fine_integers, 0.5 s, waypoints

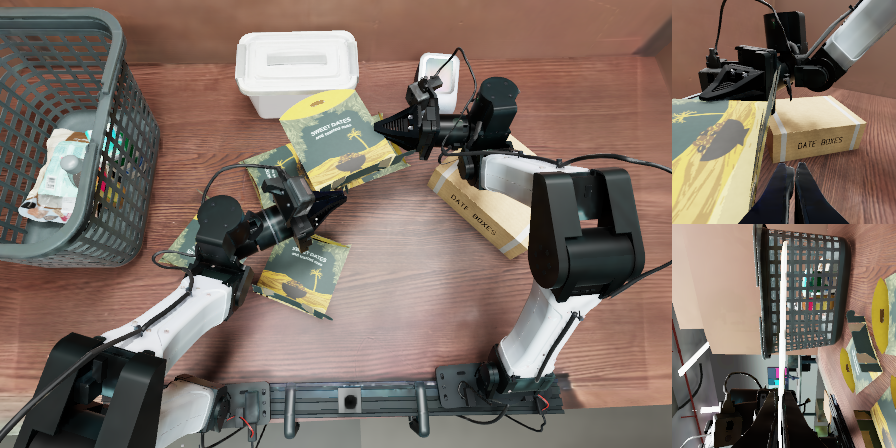R 432 -80 203, 11 99 0, -2 0 -100, 1. L 300 5 216, 37 -93 -4, -93 -37 5, 0. Camera 60 29 792, 33 -3 -94, -8 -100 0
43156,-7954,20331,-15704,1015,-695,147,30046,528,21576,15376,-9826,14193,0

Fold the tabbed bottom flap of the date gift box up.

43137,-7961,20312,-15708,1033,-708,0,30788,1038,23694,14910,-10040,14624,0
